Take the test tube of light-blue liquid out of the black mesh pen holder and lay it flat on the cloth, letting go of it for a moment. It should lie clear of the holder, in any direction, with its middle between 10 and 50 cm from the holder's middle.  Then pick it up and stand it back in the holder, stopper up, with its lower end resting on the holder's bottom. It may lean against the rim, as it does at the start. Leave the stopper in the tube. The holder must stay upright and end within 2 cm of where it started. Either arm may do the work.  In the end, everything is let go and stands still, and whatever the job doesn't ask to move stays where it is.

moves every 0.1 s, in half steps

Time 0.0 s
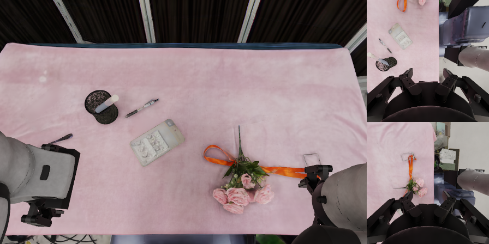C568 R560639257502600498496498400085e554553140 L436640267500600498495498400085e430552150

L499502518500486502500
L496502534500470506500
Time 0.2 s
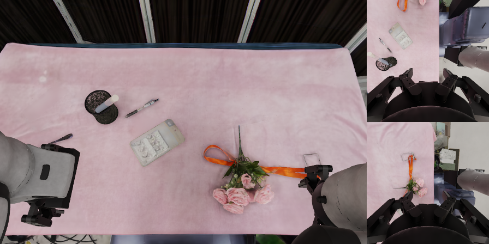C568 R560639257502600498496498400085e554553140 L436640267500600499498499400085e430552150

L495506550500456508500
L493510560497450510500
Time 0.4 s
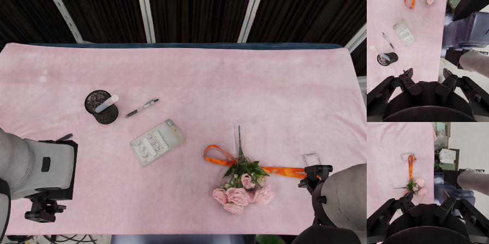C568 R560639257502600498496498400085e554553140 L435639269499600500509500400085e431551152

L493516566495448512500
L495518568493446512500
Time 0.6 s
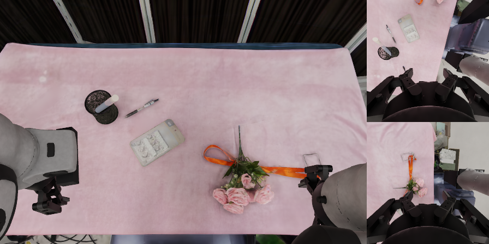C568 R560639257502600498496498400085e554553140 L435640273496600499522500402085e433550156

L496518570493444512500
L494518570493444512500
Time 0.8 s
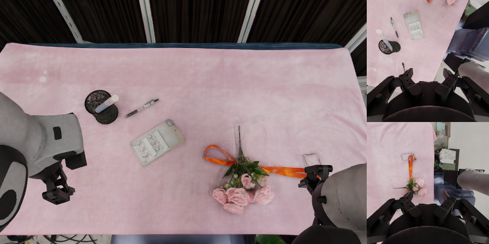C568 R560639257502600498496498400085e554553140 L435640277494600497536500407085e435548162

L492516571491446512500
L487516569491446512500
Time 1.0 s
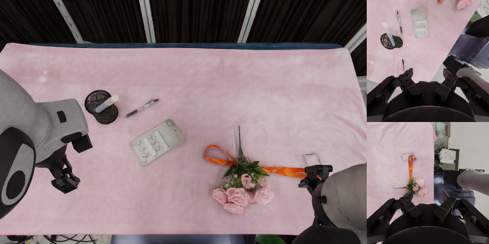C568 R560639257502600498496498400085e554553140 L435641281493600496549500413085e436546168

L487516567491446512500
L487516565489446513500
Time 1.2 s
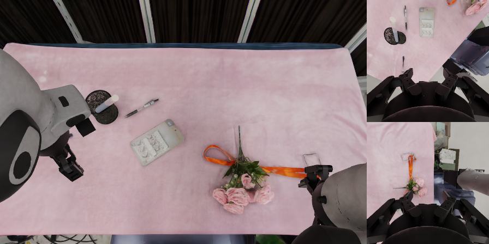C568 R560639257502600498496498400085e554553140 L435642286492599494561500421085e436545174

L489516563487446511500
L489514563487446511500
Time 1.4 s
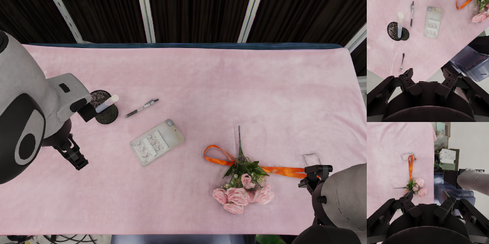C568 R560639257502600498496498400085e554553140 L435642289492599490571499430085e436545180

L489516563487446511495
L489516565485446511495
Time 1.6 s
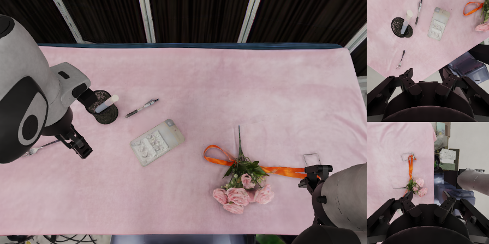C568 R560639257502600498496498400085e554553140 L434643293492599487581499441082e436545187

L489518565484446509494
L491518565484446509500
